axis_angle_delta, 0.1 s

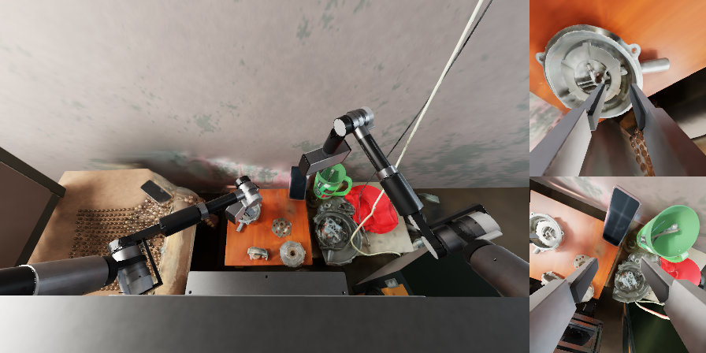R 602 -181 252, 13 5 -99, 39 -92 0, 46. L 523 102 58, 5 9 -100, -82 57 1, 25. Base. Camera 146 0 978, 52 1 -85, 0 -100 -1

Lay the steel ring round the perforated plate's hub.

right position: 0.0 0.0 0.0; rotation: 0.45 0.89 -0.12 0.1; gripper: 4.6
left position: 0.0 0.0 -0.3; gripper: 2.5
